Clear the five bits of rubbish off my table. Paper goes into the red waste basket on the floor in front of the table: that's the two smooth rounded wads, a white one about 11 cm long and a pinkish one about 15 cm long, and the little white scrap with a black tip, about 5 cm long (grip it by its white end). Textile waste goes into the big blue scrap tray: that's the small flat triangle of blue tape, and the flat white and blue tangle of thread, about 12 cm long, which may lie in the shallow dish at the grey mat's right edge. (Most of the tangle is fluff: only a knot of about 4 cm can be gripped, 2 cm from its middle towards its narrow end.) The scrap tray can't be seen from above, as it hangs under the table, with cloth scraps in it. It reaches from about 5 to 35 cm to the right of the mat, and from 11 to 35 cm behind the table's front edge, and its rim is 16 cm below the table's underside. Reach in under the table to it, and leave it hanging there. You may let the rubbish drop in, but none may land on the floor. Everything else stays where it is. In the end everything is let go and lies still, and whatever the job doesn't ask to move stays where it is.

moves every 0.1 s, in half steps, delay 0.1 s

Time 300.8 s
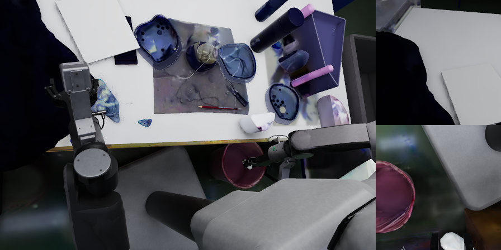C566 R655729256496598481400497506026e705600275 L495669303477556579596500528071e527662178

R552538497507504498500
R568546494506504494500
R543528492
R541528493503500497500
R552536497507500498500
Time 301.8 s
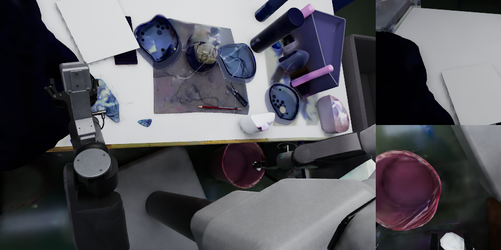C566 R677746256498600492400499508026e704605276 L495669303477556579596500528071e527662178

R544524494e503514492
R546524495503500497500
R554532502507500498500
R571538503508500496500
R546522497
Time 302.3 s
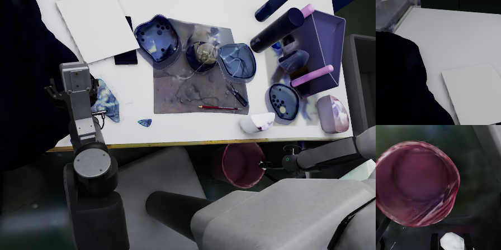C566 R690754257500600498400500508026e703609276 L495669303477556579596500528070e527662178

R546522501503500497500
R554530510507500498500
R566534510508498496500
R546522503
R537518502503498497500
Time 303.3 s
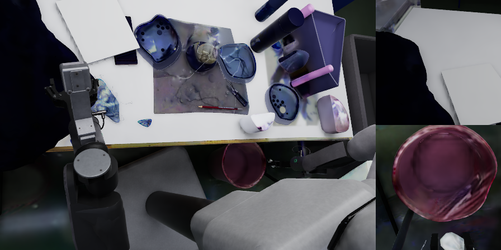C566 R709764261503600506400502508026e700619275 L495669303477556579596500528070e527662178

R516508503503498499500
R513508505e503508491
R513508505
R516506503503502499500
R511504500
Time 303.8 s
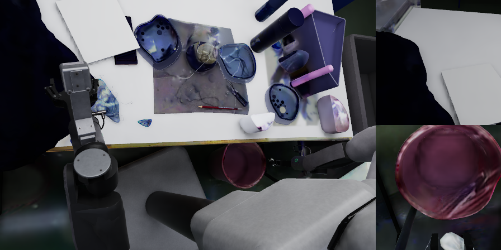C566 R712766262503600507400503507026e700621274 L495669303477556579596500528070e527662178

R502502501
hold
hold
R501500503500500500528
R501500503500500500528
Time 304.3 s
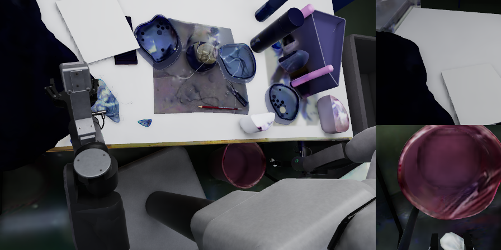C566 R713766262504600508400503508030e700622274 L495669303477556579596500528070e527662178

R501500503502500501520
hold
hold
hold
hold
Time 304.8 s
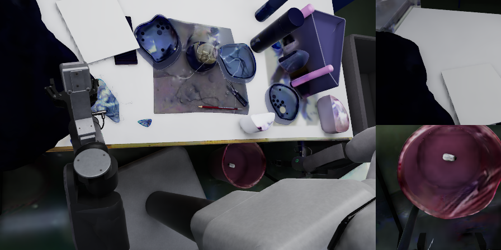C566 R713766262503600508400503508053e700622273 L495669303477556579596500528070e527662178

hold
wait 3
R480504491496514505517
R459510484493530508517
R445504481490536511511
R441498482490536511500
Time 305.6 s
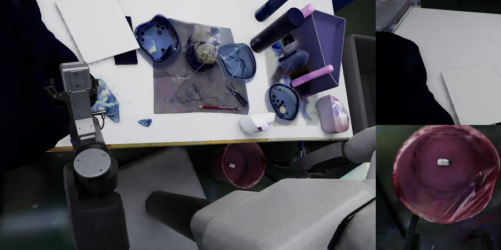C566 R709767260501600505402500522069e700622273 L495669303477556579596500528070e527662178

R448482486490534511500
R447472488488534511500
R451454494488534511500
R451440496490534511500
R458418500490534511500
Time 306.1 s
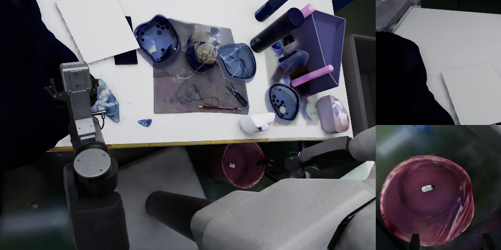C566 R695761256491599495415495552070e702615273 L495669303477556579596500528070e527662178

R459404503487534512500
R464394511489532513500
R466388513489530513500
R474384514492526512500
R480384516494524513500
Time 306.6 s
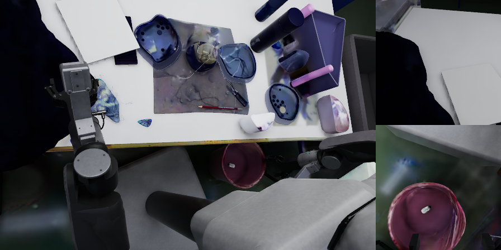C566 R685736255478597488433494574070e709592268 L495669303477556579596500528070e527662178

R485384520494522511500
R486386529495520509500e487396464
R485390543497520509500e481404470
R489396545494518506500
R485406562495518507500
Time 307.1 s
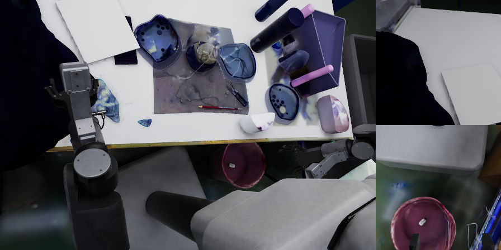C566 R680708262465593487450494586070e708568258 L495669303477556579596500528070e527662178

R476414576497518509500
R473434573497514508500
R471454564498510506500
R470464555498508506500
R483476536
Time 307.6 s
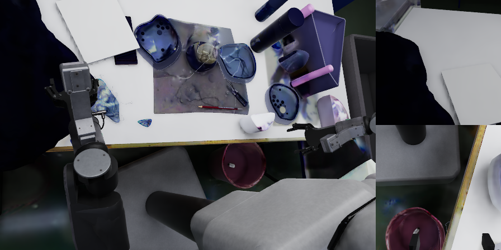C566 R673691278457590488464495593070e705559253 L495669303477556579596500528070e527662178

R483484530499504502500
R481486529
R482488528499502502500
R484490522499502502500
R488494517497502501500
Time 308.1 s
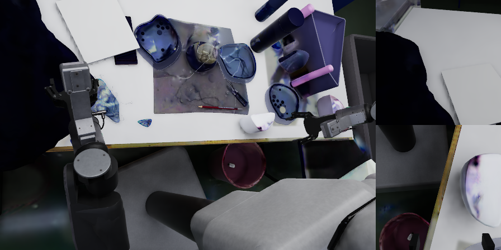C566 R668687286455589489467495594070e705559254 L495669303477556579596500528070e527662178

R489494513
R492496512499502502500
R492496510
R492496510
R490494511499502502500
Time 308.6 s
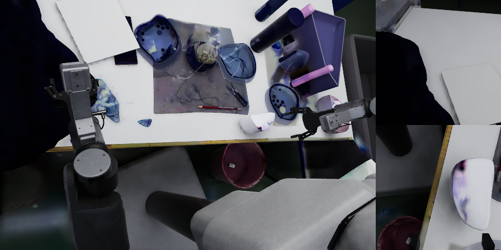C566 R666685289454588489469496595070e705560255 L495669303477556579596500528070e527662178

R493496508e508512490
Re508510490
hold
hold
hold
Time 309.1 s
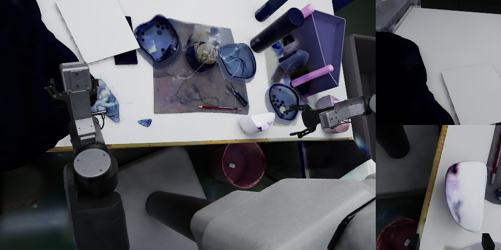C566 R665685291453588489470495595070e706562254 L495669303477556579596500528070e527662178

hold
R475512506496508501500
R449524514493518502500
R450518510497512503500
R456522504497508503500
R459528507497508503500
R465520503497504503500
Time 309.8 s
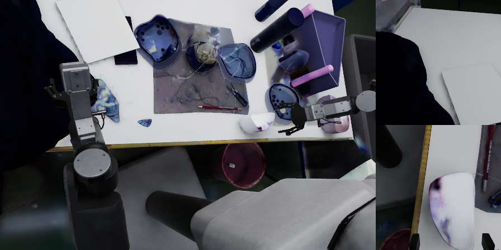C566 R656690294452587492481499598070e708567257 L495669303477556579596500528070e527662178

R479520499
R484524499500502500500
R488518498
R493516495
R494520498
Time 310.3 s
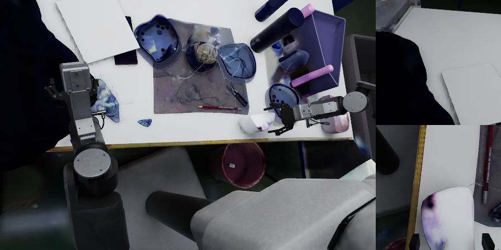C566 R651695294451587492483499598070e709572260 L495669303477556579596500528070e527662178

R494520498
R497512497
R497510497
R496512499
R494514498
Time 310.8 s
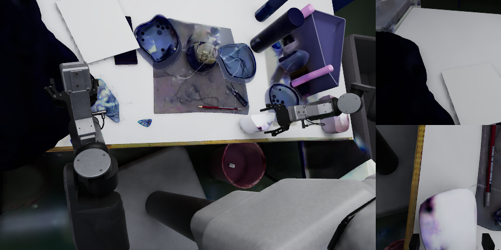C566 R650699294451587492483499598070e709575262 L495669303477556579596500528070e527662178

R497516497
R497512497
R499506497
hold
hold
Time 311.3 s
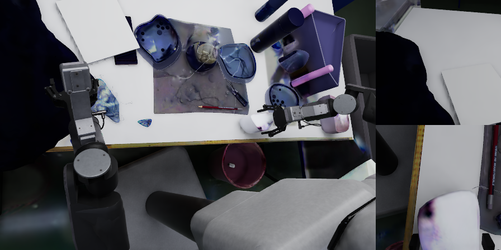C566 R649701293451587492483500598070e709577263 L495669303477556579596500528070e527662178

hold
R502500501500500500460
R500500500500500500460
R500500500500500500460
R500500500500500500460
R500500500500500500460
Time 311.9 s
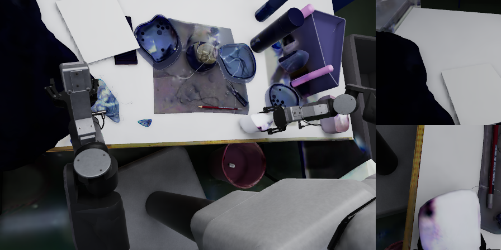C566 R649701294451587492483499599053e709577263 L495669303477556579596500528070e527662178

R500500500500500500460
R500500500500500500460
R500486500
R500472500
R499452502
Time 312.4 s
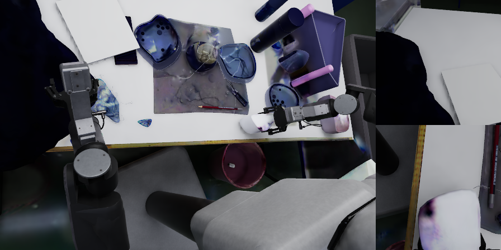C566 R650700293451587491483500599053e709576263 L495669303477556579596500528070e527662178

R499442504
R501462504
R499484504
R497496501
R497496503
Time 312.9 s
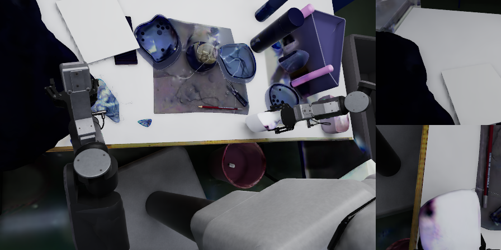C566 R650692293451587492483500599053e708570259 L495669303477556579596500528070e527662178

R497496503
R497496503
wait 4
R525500483
R549502464
R567506453
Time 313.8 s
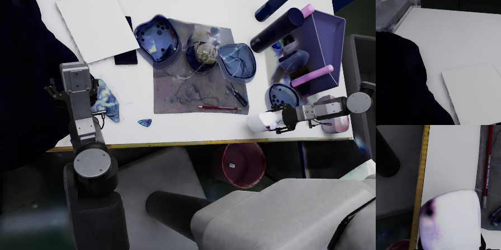C566 R651691292450586492482499598053e708568258 L495669303477556579596500528070e527662178

R547504470
R547504470
R554502461
R570504452
R547504470
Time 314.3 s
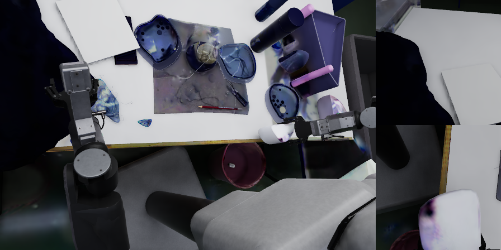C566 R664692282450586492482499598053e706562255 L495669303477556579596500528070e527662178

R547504470
R553502463
R569504454
R547504470
R547504470
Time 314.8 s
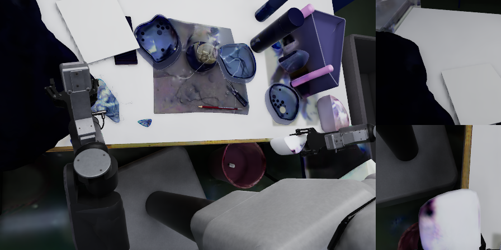C566 R676692274450586492482499598053e705560254 L495669303477556579596500528070e527662178

R554504461
R567504453
R544502471e495500513
R543514473501500496490e500506519
R553526463502496494490
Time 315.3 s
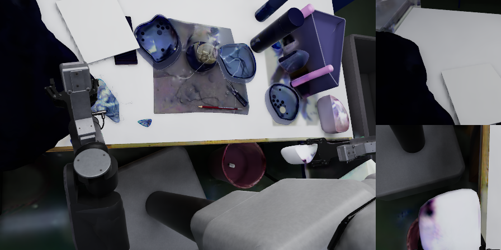C566 R687693266451587493483498598053e705560254 L495669303477556579596500528070e527662178

R560532455501498492490
R536520475
R527534484503498492490
R530556487508494490490e509536524
R532566481508492488490e510546531
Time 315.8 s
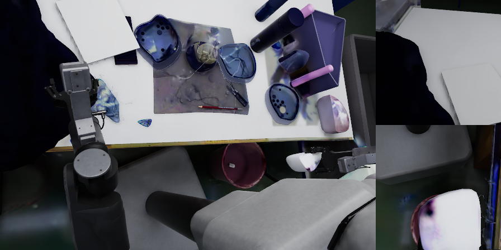C566 R698700261457590495480496598053e707564256 L495669303477556579596500528070e527662178

R522542480503494492490
R513544488503496491490
R516562497507494486490
R510572495509492486490
R506546496505494491490
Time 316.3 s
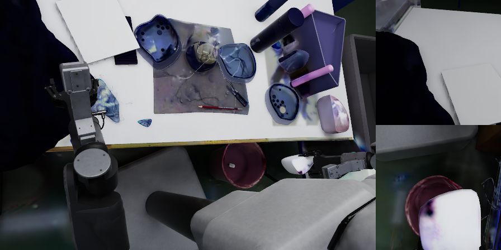C566 R703715259467594500474491596053e709574261 L495669303477556579596500528070e527662178

R505546498505494491490
R513562505510492484490
R508574503510490484490
R503548499505494491490
R503548503506494489490
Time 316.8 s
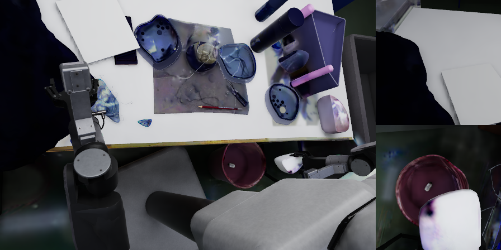C566 R706729260478597506466487593052e710585265 L495669303477556579596500528070e527662178

R512562513510492482490
R506572513510490482490
R503546503505492491490
R503546503506492489490
R514560513510490482490
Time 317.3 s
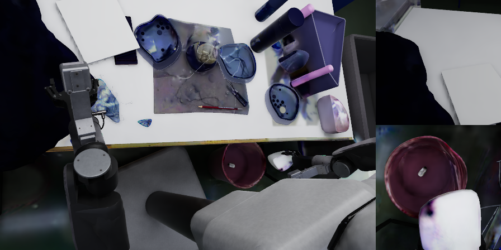C566 R708742264490599513459484590052e708597269 L495669303477556579596500528070e527662178

R504568514510490484490
R502544505506494489490
R502536501505494491490
R507536505505494491490
R503534503503494492490e494536494
